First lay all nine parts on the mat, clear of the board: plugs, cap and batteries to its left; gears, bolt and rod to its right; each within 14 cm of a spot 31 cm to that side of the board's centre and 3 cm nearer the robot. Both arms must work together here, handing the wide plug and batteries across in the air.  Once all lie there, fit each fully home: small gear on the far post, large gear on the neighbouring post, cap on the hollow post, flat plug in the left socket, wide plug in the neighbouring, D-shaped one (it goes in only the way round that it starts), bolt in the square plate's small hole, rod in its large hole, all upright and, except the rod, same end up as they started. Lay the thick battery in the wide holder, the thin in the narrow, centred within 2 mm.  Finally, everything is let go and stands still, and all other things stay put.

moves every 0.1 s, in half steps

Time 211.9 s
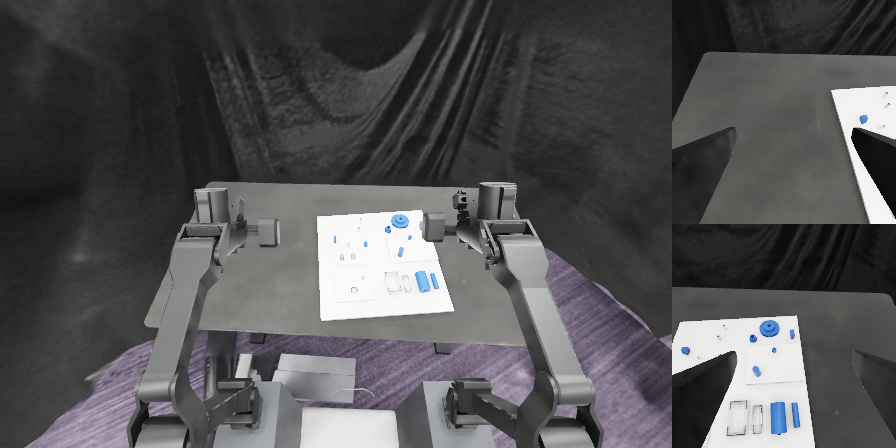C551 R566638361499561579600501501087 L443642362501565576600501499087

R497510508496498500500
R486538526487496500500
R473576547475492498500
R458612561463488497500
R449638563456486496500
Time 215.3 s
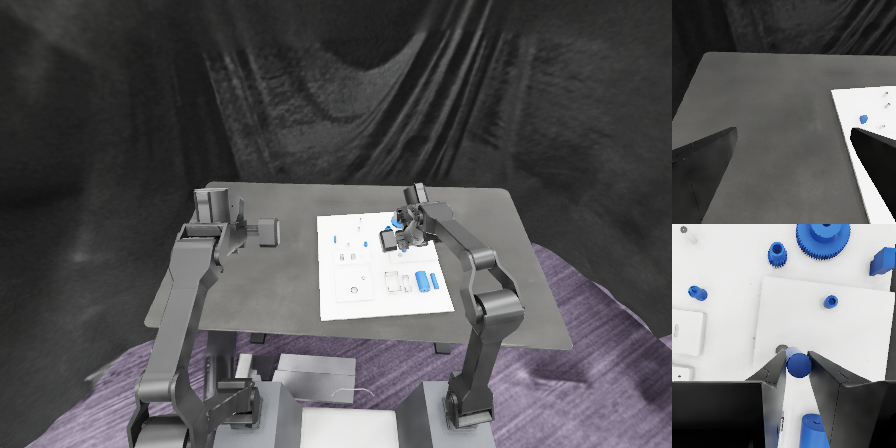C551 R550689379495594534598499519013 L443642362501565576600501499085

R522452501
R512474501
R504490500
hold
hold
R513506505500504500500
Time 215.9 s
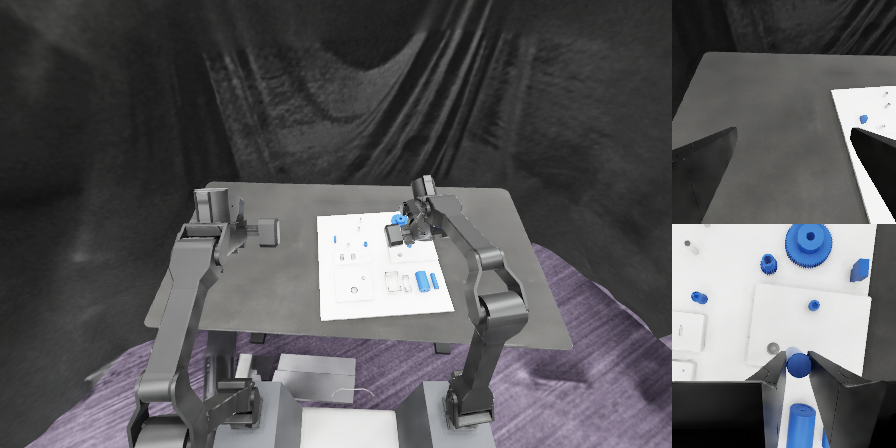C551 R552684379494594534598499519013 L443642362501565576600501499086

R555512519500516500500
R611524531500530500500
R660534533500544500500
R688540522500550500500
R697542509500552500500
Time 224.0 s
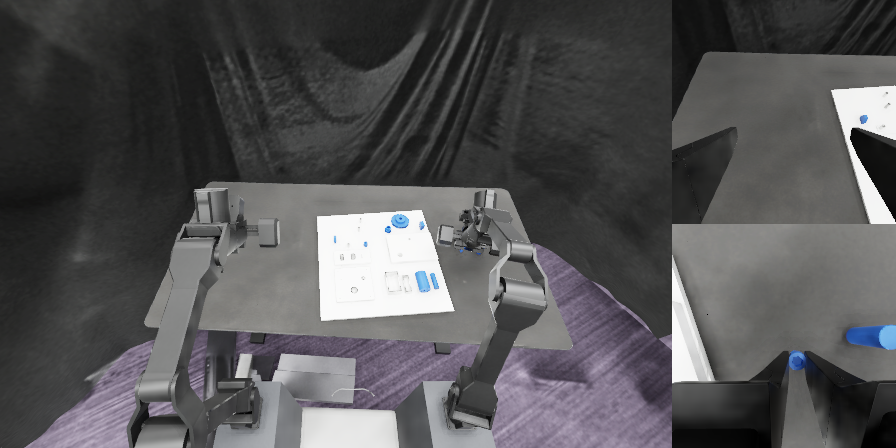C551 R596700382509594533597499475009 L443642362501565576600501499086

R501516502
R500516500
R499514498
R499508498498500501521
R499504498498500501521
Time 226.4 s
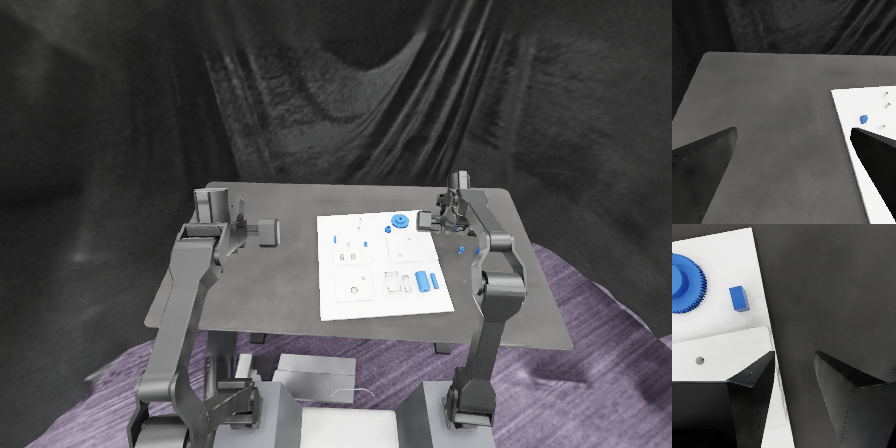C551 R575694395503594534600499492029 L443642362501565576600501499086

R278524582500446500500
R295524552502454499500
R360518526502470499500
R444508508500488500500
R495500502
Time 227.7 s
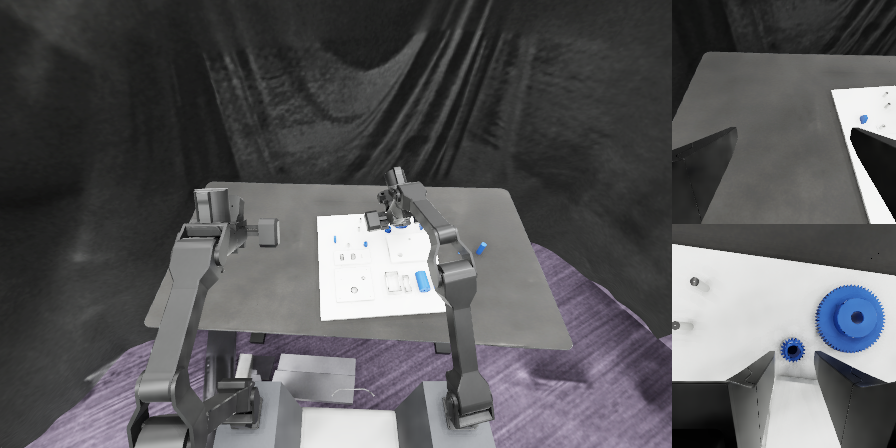C551 R540699404494594533598499520029 L443642362501565576600501499086

R494520505
R496522506
R498518505
R501508502501500502479
R500502500501500502479
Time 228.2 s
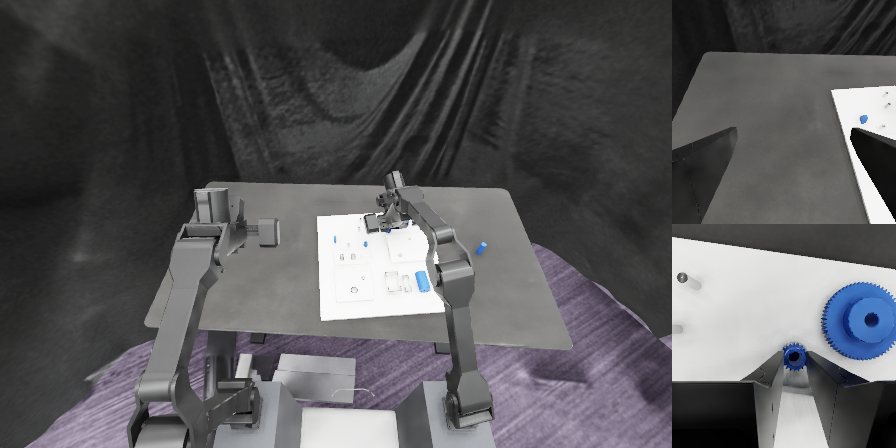C551 R540703405494594533598499520015 L443642362501565576600501499086

R500500500500500500491
hold
hold
hold
R500486500500500500505
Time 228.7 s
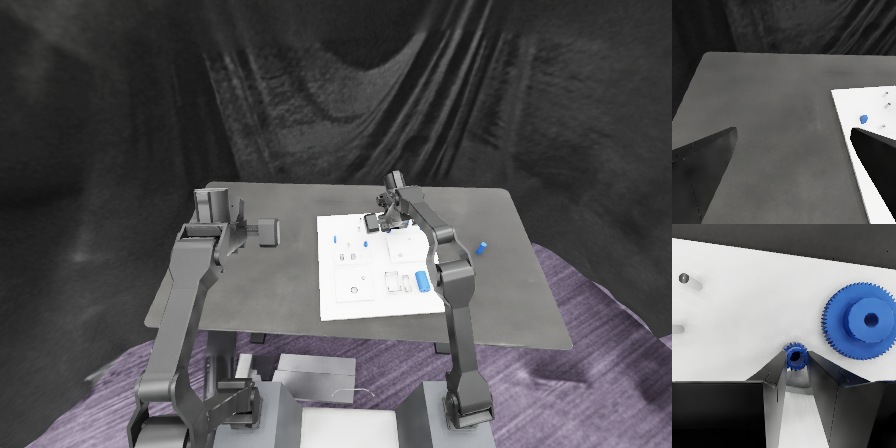C551 R540703405493594533598500520012 L443642362501565576600501499086

R502472499
R512454492
R520442486
R522446486
R519454489
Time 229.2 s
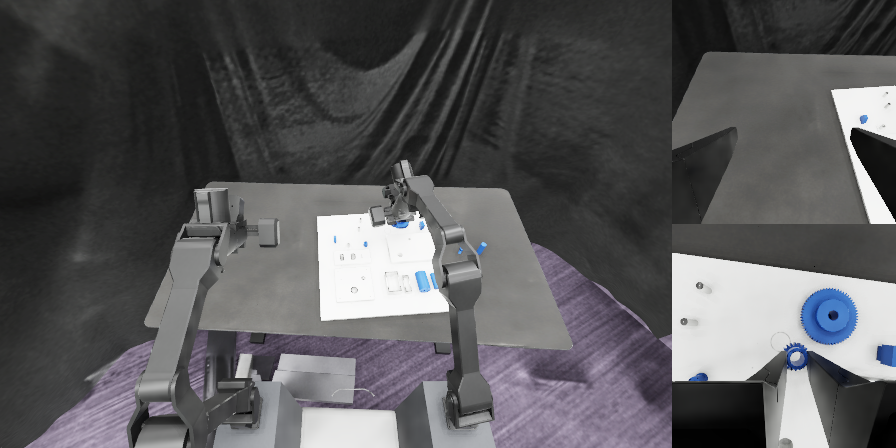C551 R544691403494594533598499520012 L443642362501565576600501499086

R508478494
R502492499
hold
hold
R510500498500502500500
R543500493500510500500
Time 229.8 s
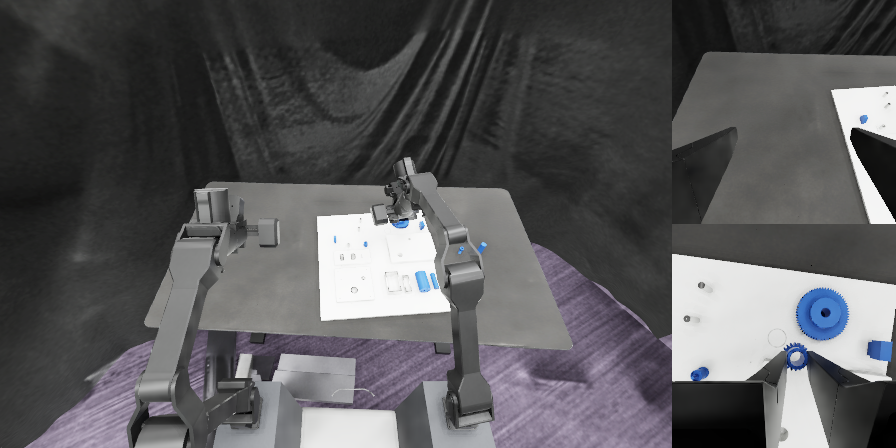C551 R546689402494594533598499519012 L443642362501565576600501499086

R589502488500520500500
R630502476500528500500
R655506458500536500500
R665508438500540500500
R668514419500542500500
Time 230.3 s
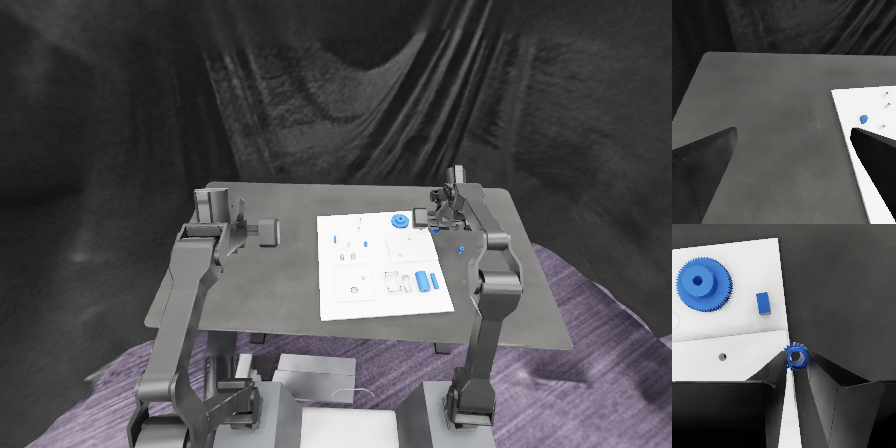C551 R580690392503594534600500492012 L443642362501565576600501499086

R659514405500542500500
R643516395500542500500
R617518396500538500500
R591518406500532500500
R564514424500526500500
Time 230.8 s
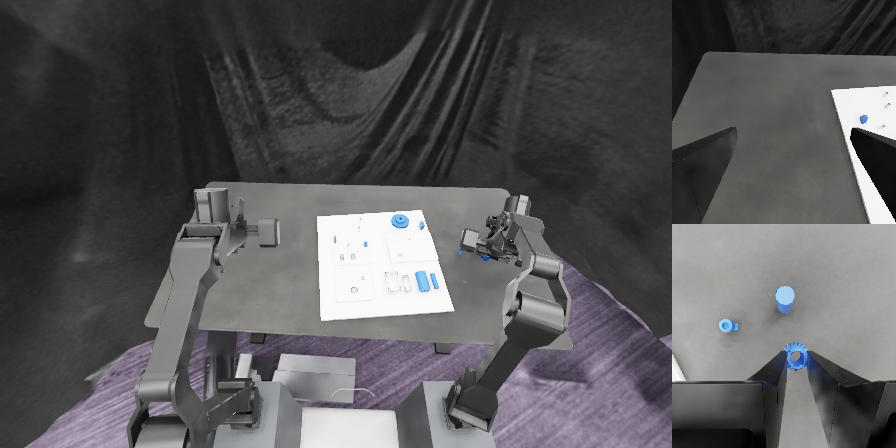C551 R610694368514594531592500461012 L443642362501565576600501499086

R536508453500516500500
R513504481500506500500
R503500497
hold
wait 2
R500510500
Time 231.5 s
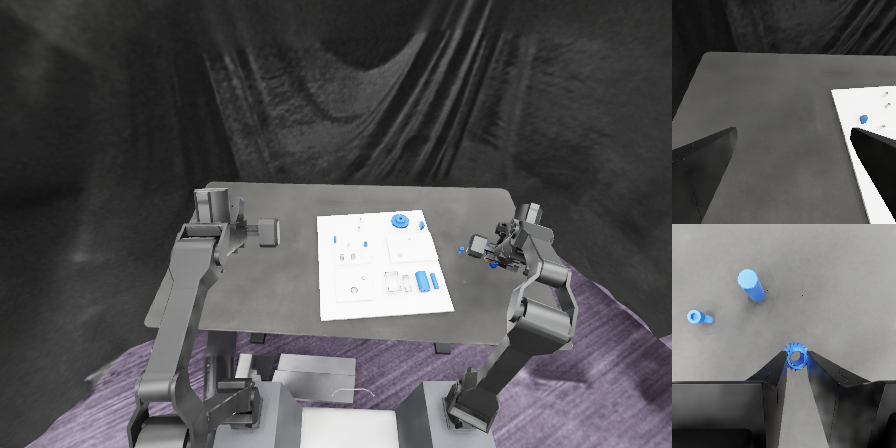C551 R613694364515594531590500456012 L443642362501565576600501499086

R500522500
R500530500
R500530500
R500528500
R500526500
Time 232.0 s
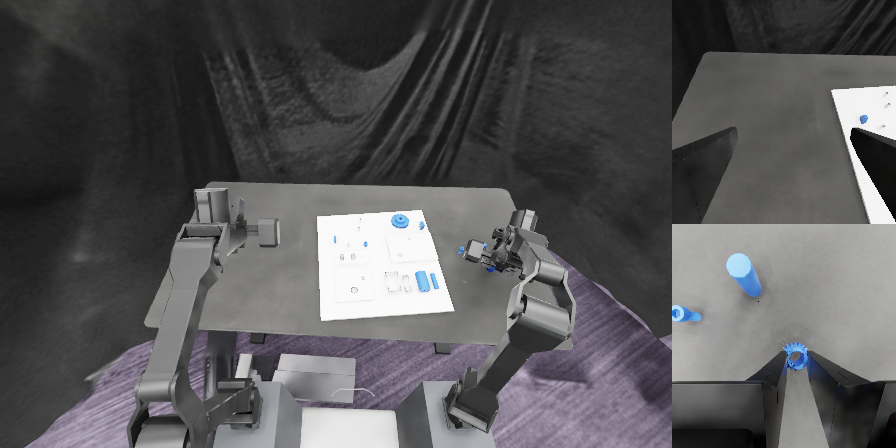C551 R613701364516594531590500456012 L443642362501565576600501499086

R500522500
R500520500
R500516500
R500512500
R500506500498500501521
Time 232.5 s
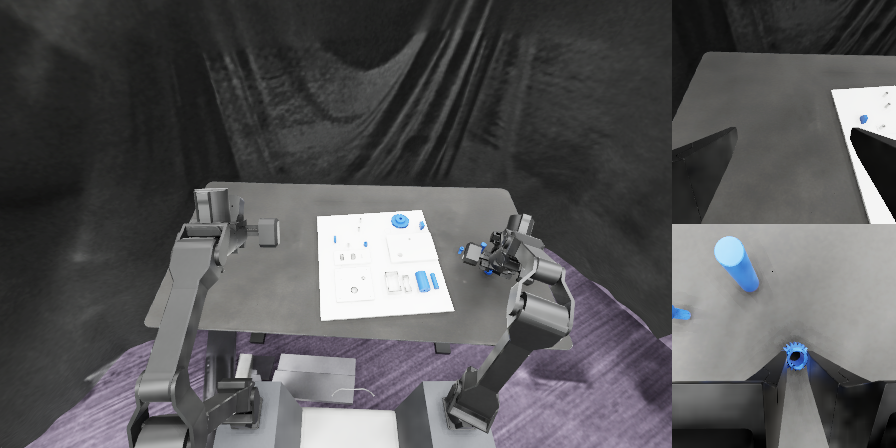C551 R613704364515594531590500456016 L443642362501565576600501499086

R500502500498500501521
R500500500500500500513
hold
hold
hold
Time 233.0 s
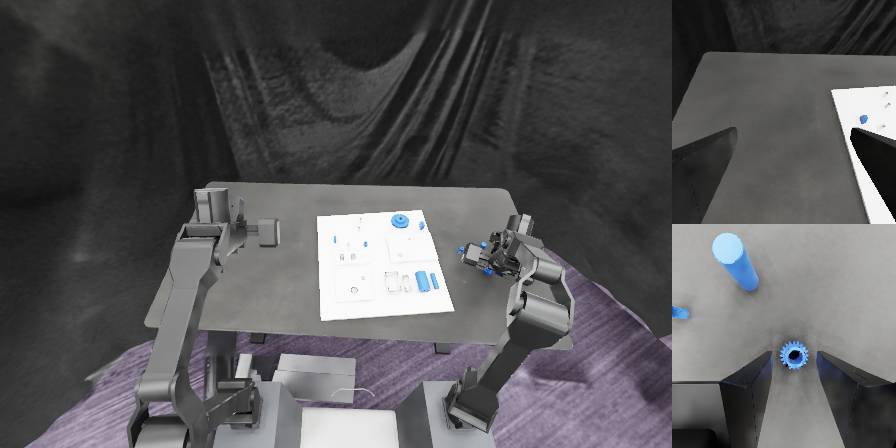C551 R613705364515594530590500456033 L443642362501565576600501499086

hold
R498482501
R498468501
R487444510500500500517
R477430517500500500517
R469420523500500500508
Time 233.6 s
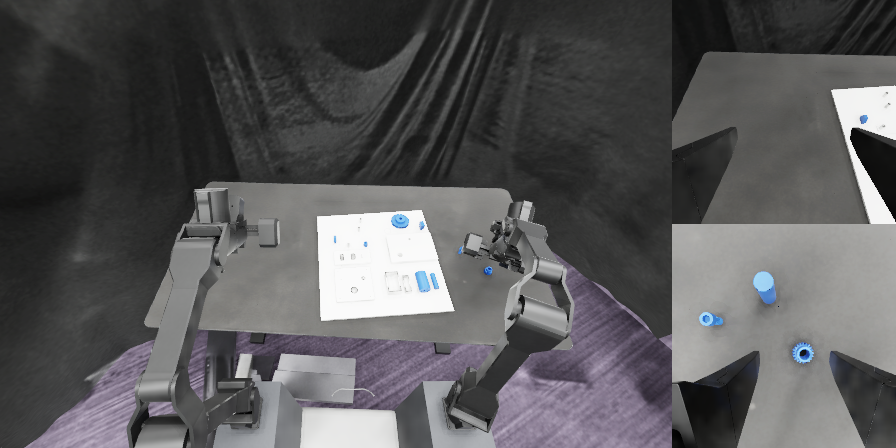C551 R610693367515594530590499457051 L443642362501565576600501499086

R470422520
R475434518
R480450514
R488474508
R496494502
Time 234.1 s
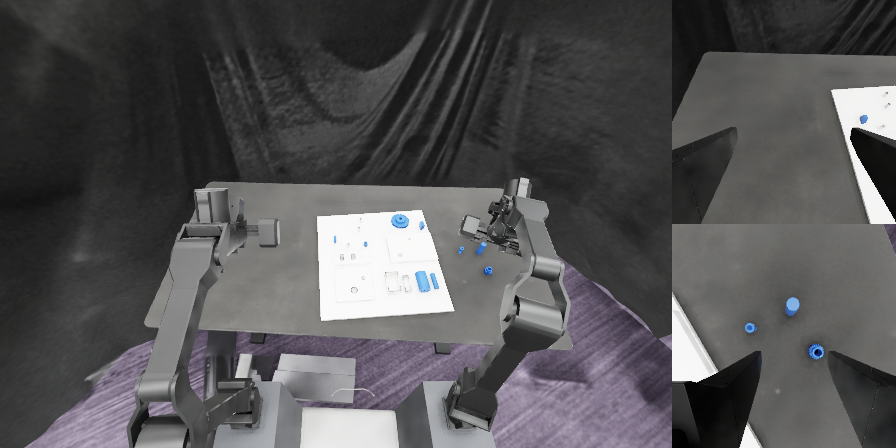C551 R605680370515594530590499457050 L443642362501565576600501499086

hold
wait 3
R490502518502496499500
R463510559504484498500
R422518608506468499500
R379532643508456498500
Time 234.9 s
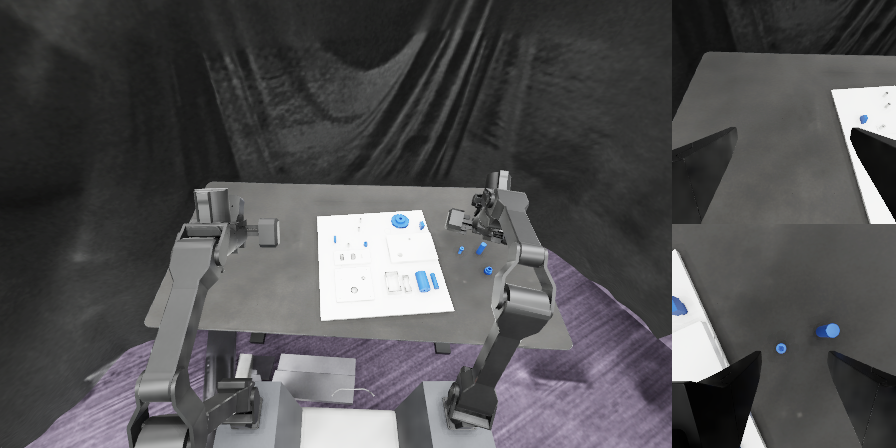C551 R595684385512593534595499469050 L443642362501565576600501499086

R341546654510448498500
R319554642510448498500
R315556615511452499500
R341548579509462500500
R397534545506476499500
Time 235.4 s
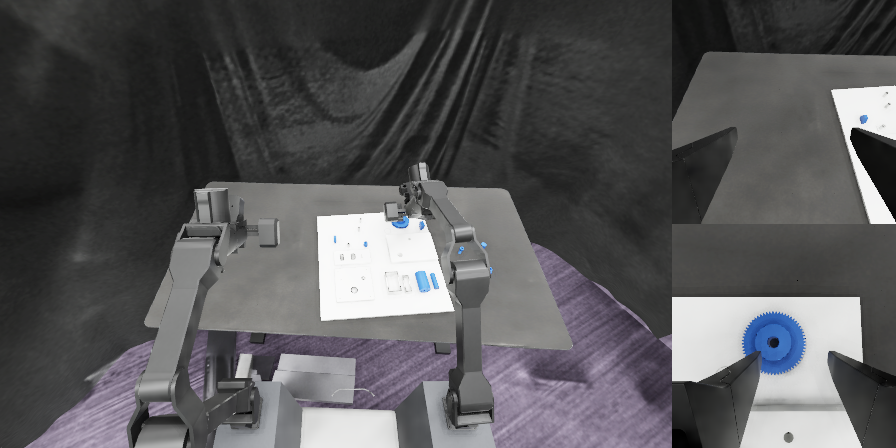C551 R554698412496590543600500509050 L443642362501565576600501499086

R459512516502490499500
R495502504
hold
hold
hold
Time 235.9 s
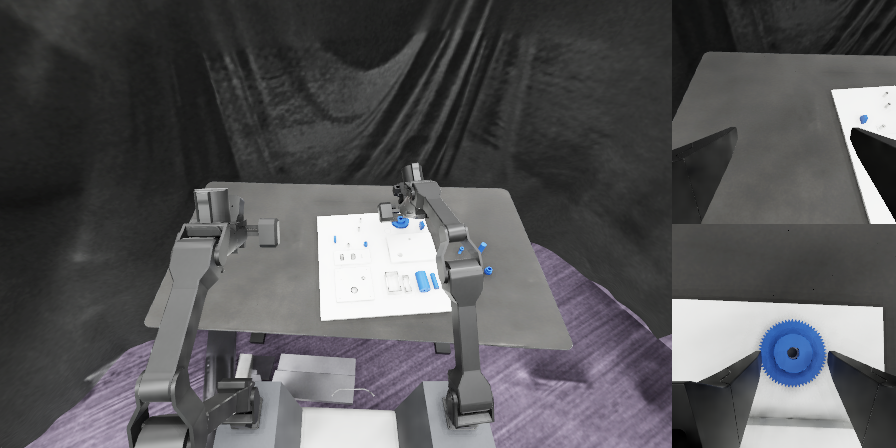C551 R552699414496590543599500511050 L443642362501565576600501499086

hold
R499510503
R497520503
R497516503
R499512503
R500512504
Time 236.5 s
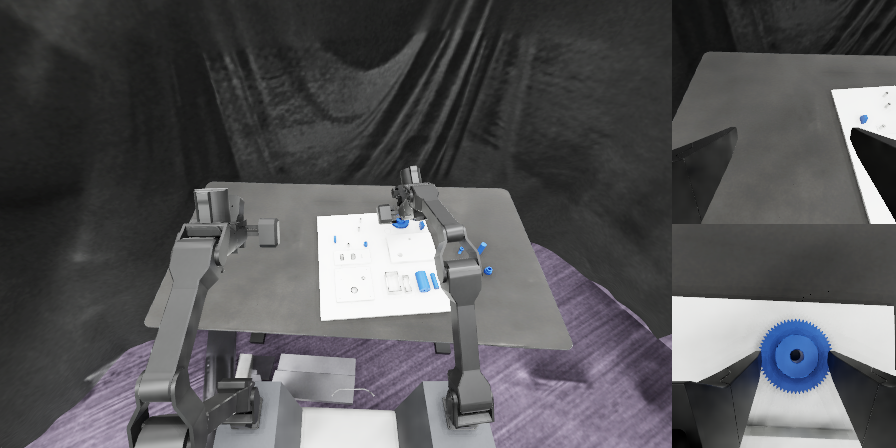C551 R551702414496590543599500511050 L443642362501565576600501499086

R499508503502500499474
R500504500502500499474
R500500500500500500487
R500500500498500501495
R498498501500498500495
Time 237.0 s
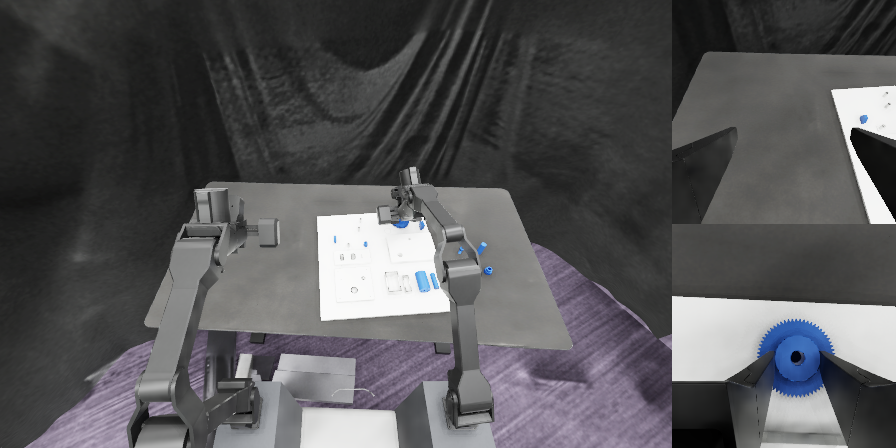C551 R551703415496590543599499511030 L443642362501565576600501499086

R500500500500500500495
R503482497500500500504
R502460495
R510448489
R514448483
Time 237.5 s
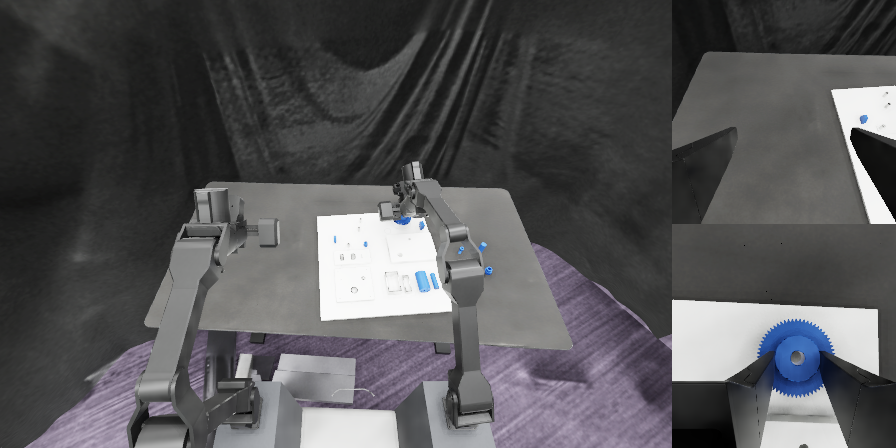C551 R552696413496590544599499511030 L443642362501565576600501499086

R510470489
R505490496
hold
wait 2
R505500496
R520496491500504500500
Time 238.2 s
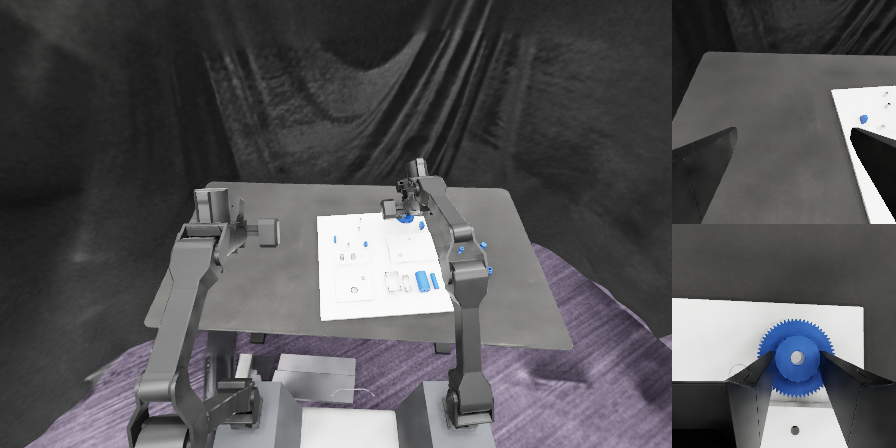C551 R554693412496590544599499511030 L443642362501565576600501499086

R541494479500508500500
R561492465500514500500
R575492453500516500500
R584492439500518500500
R590494428500520500500
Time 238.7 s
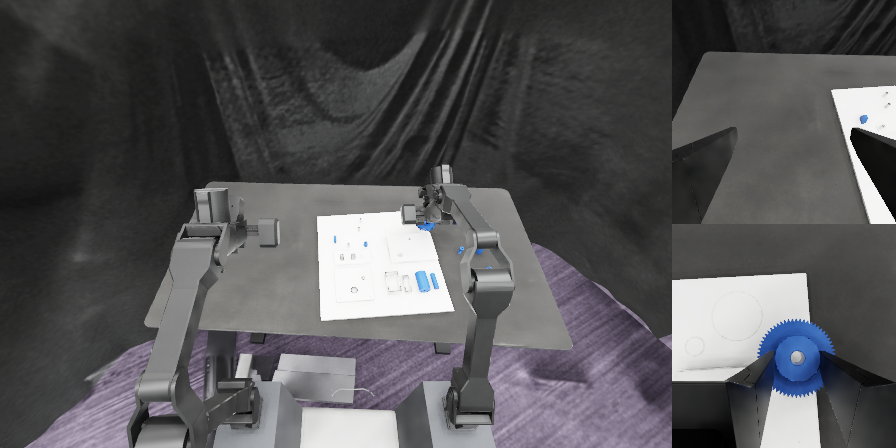C551 R571690400501590544600499499030 L443642362501565576600501499086

R589500415498522501500
R583504407498522501500
R576508402500522500500
R564512400500522500500
R555516404500520500500
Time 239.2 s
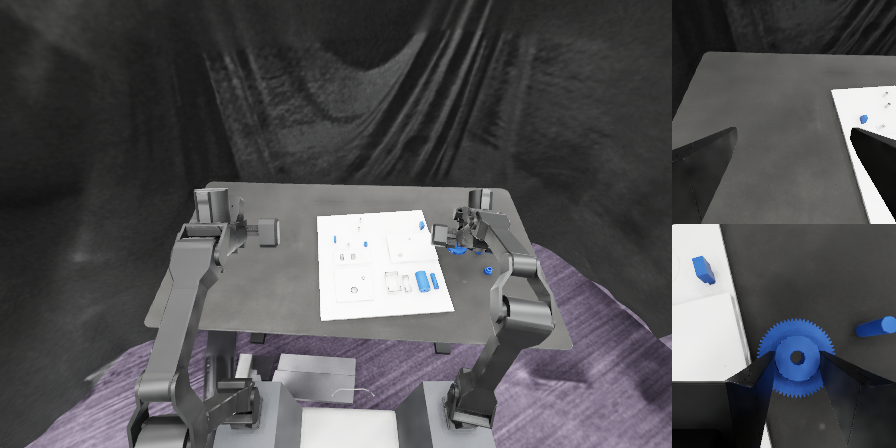C551 R588691379509590543598499482030 L443642362501565576600501499086

R543518412500518500500
R532516426500514500500
R523512444500510500500
R513510466500506500500
R505504487
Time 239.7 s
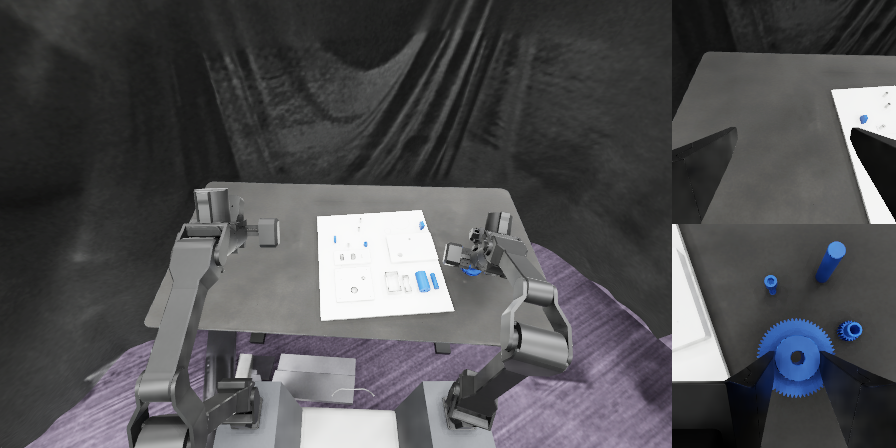C551 R596694362513590541596499471030 L443642362501565576600501499086

hold
hold
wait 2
R500510500
R500522500
R500528500
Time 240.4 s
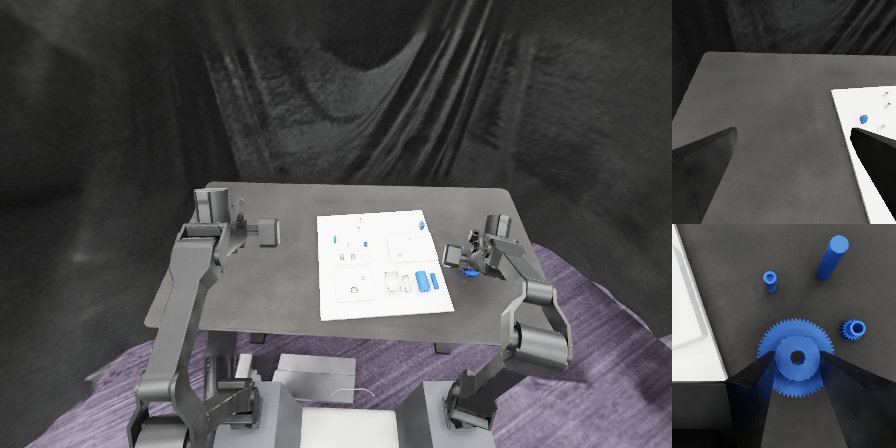C551 R596696362513590542596499471030 L443642362501565576600501499086

R501530502
R501528502
R502526499
R502520499
R500518500
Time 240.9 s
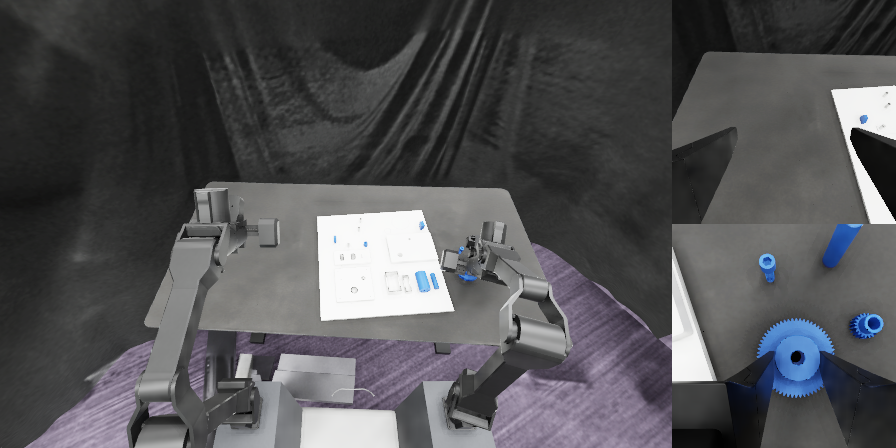C551 R596702362513590542596499471030 L443642362501565576600501499086

R500514500
R500512500
R500506500500502500521
R502504499500502500521
R502502499500500500513
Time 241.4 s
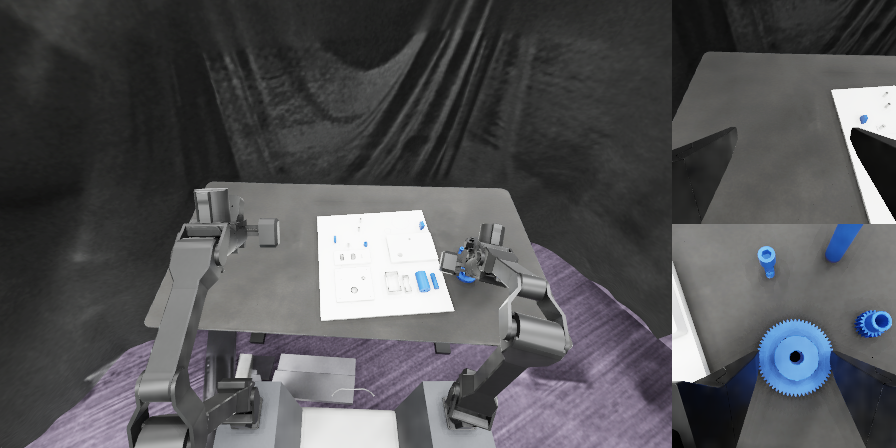C551 R596704362514590542595499470052 L443642362501565576600501499086

hold
hold
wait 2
R498484501
R500470500502498499500
R498468505514492498500
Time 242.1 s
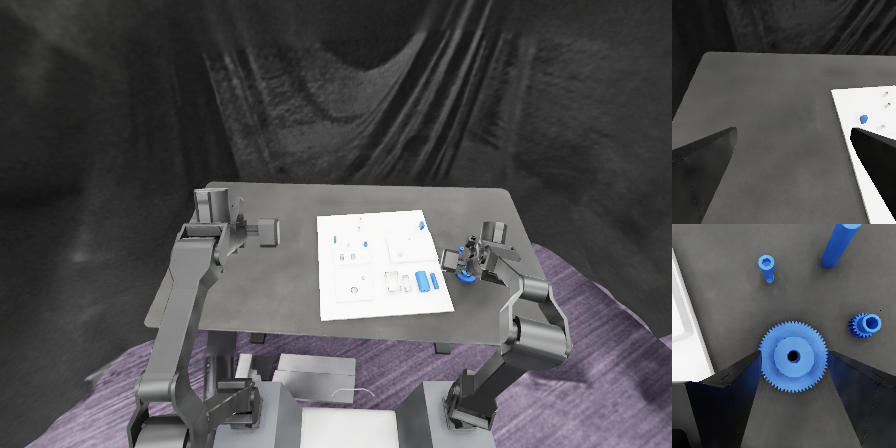C551 R596701362514589543596499471050 L443642362501565576600501499086

R495474509523486496500
R495478509527482496500
R493478510529482496500
R495482509527484496500
R493482510527484496500
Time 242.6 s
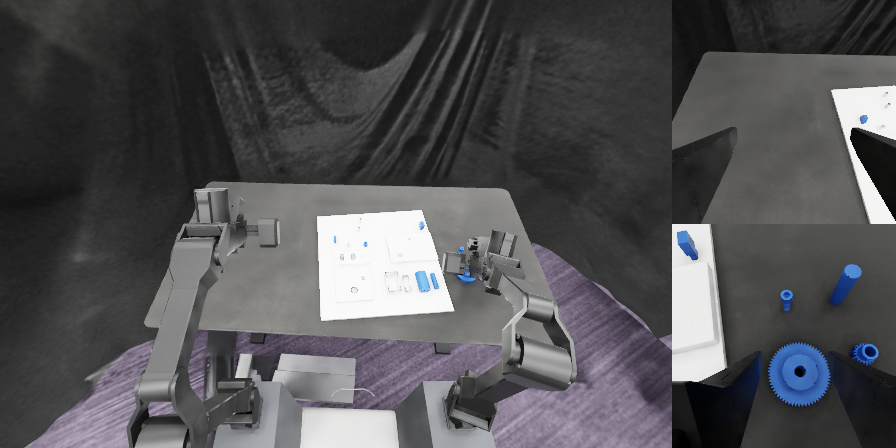C551 R595697364509578562599502483050 L443642362501565576600501499086

R494484507523486496500
R495488504518488496500
R497492503508494498500
hold
hold
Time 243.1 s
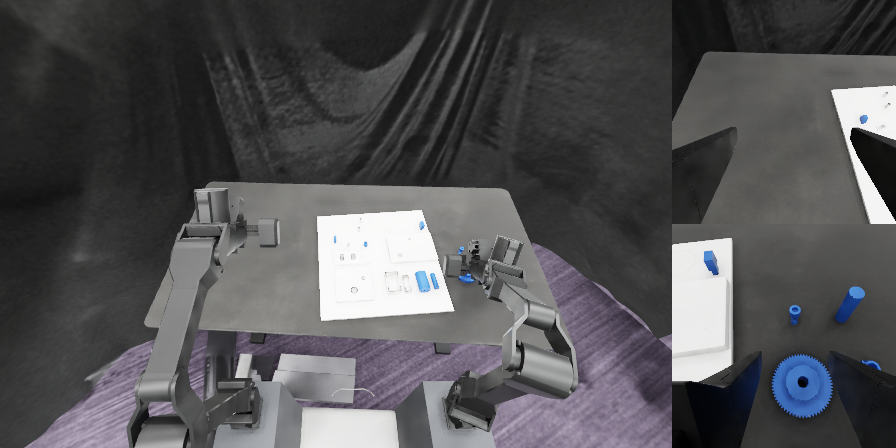C551 R594694366505569572600502491050 L443642362501565576600501499086

hold
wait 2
L502500504
L509506516495500498500
L519512531491500495500
L527518545487498495500
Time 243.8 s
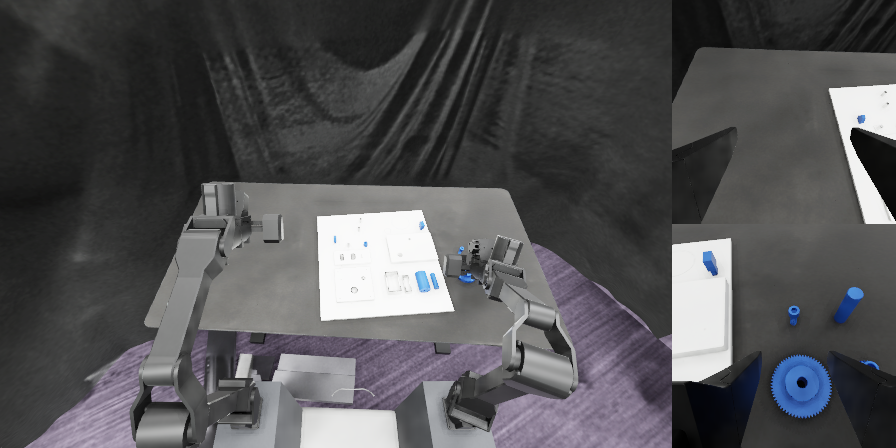C551 R594694366505569572600502491050 L445644366502568573600499498086

L539530557484498494500
L549540568481498493500
L559552572477498493500
L571564573476496496500
L577576573474496496500
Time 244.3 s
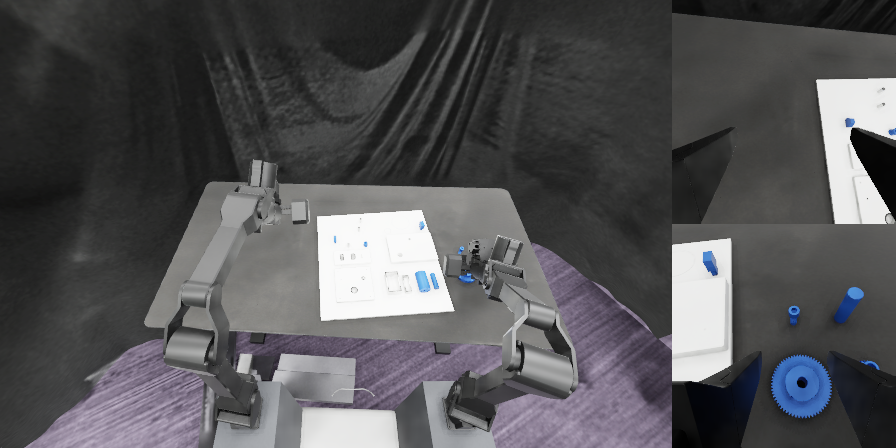C551 R594694366505569572600502491050 L460658383504581559600494502086

L584588567475496498500
L586596558478496499500
L588600548478496501500
L583600537479496503500
L578598526482496504500
